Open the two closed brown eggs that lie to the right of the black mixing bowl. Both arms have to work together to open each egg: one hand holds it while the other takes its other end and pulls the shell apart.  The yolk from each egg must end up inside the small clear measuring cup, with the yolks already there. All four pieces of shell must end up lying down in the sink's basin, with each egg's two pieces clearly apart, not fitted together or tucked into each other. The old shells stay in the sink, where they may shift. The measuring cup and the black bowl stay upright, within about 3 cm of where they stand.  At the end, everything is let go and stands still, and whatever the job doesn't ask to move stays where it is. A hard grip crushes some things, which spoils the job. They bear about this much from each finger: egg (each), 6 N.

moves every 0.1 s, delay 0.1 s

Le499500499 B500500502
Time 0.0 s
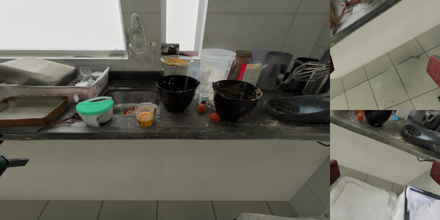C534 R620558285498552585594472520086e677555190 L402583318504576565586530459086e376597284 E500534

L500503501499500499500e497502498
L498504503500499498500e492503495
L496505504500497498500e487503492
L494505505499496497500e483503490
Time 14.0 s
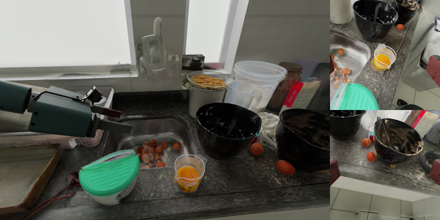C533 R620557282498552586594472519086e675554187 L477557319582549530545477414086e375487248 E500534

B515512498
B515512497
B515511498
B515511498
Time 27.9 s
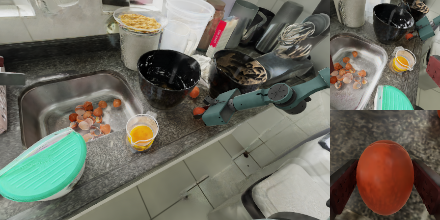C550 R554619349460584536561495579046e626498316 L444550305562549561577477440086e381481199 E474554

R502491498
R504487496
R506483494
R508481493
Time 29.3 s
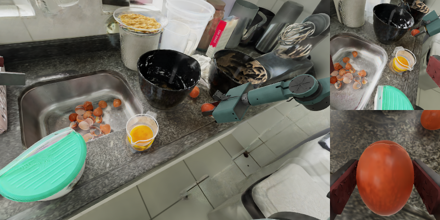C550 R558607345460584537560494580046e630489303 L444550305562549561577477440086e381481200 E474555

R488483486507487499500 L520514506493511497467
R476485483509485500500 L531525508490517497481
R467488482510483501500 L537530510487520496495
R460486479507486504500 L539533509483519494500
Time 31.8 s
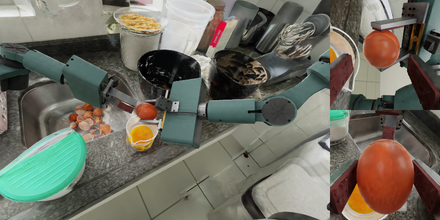C550 R499584316422554531516470594046e603493319 L493580317594525478517407467049e418548261 E474554

L509502500e514525500
L509503499e512519500
L507503498e511506500
L505501498e511499501
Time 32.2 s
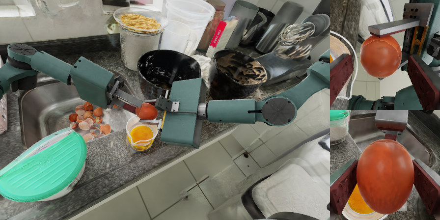C550 R499584316422554530516470594046e603493319 L497581317594525477516407467049e420554261 E474554

L503501499e512500501
Le512504501
Le511506500
Le510507500
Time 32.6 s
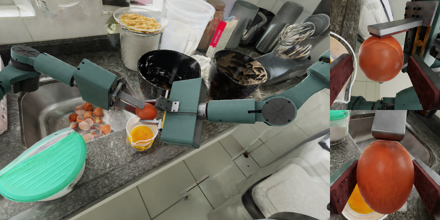C550 R499584316422554530516470594046e603493319 L498581316594525477516407467049e420552261 E474554

Le510507500
Le511506500
Le511506500
Le510507500
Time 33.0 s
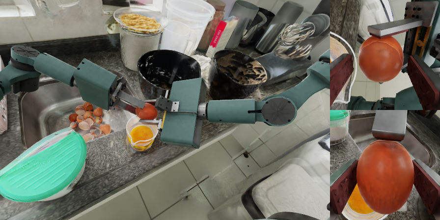C550 R499584316422554530515470594046e603493319 L498581316594525477516407467049e420552261 E474554

Le510507500
Le510507500
Le510507500
L500500500500501500489e506514500
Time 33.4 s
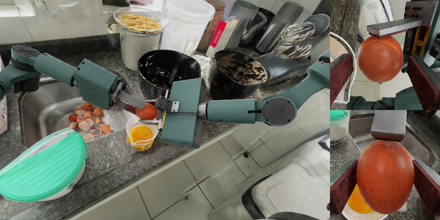C550 R499584316422554530515470594046e603493319 L498581316594525477516407467049e420552261 E474554

L500500500500501500489e507514500
L501502499499500500495
hold
hold
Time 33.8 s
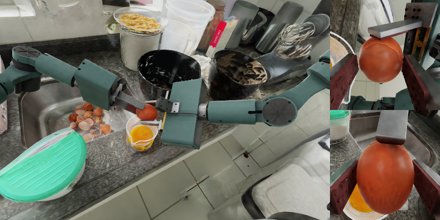C550 R500584316422555530515470594046e603493319 L498582316594525477516407468040e421554261 E474554

Le504508500
Le503506500
hold
hold
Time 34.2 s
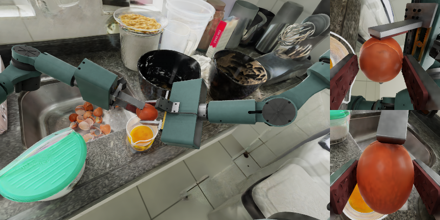C550 R500584316422555530515470594046e603493319 L498582317594525477517407468039e421555261 E474554

hold
hold
L500500500500500500509
L500500500500500500509
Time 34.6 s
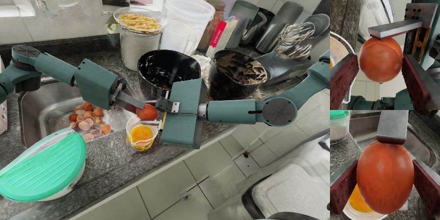C550 R500584316422555530515470594046e603493319 L498582316594525477517407468042e421555261 E474554

hold
Le503505500
Le503505500
hold
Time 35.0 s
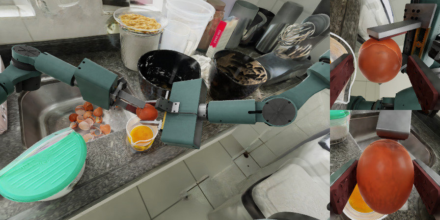C550 R500584316422555530515470594046e603493319 L498581317594525477517407468048e421556261 E474554

hold
hold
hold
hold
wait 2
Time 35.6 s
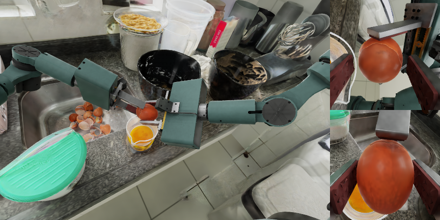C550 R500584316422555530515470594046e603493319 L498582316594525477516407468048e421557261 E474554

L501500498500501499500
L501501497499501497500
L501501498
hold
hold
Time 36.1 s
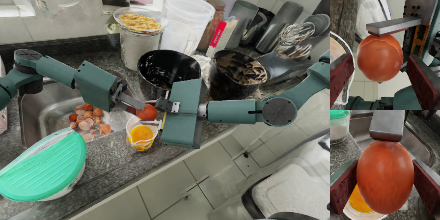C550 R500584316422555530515470594046e603493319 L498582316594522476514406468048e421559261 E474554

hold
hold
L500500500500500500489
L500500500500500500489
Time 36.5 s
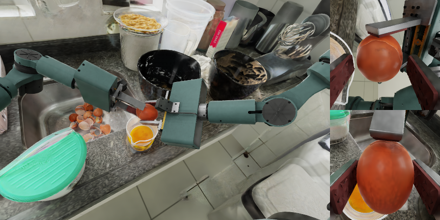C550 R500584316422555530515470594046e603493319 L498582316594522476514406468045e421559261 E474554

hold
hold
hold
hold
L500500500500500500507
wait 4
L499500500
L498500501
L498499501
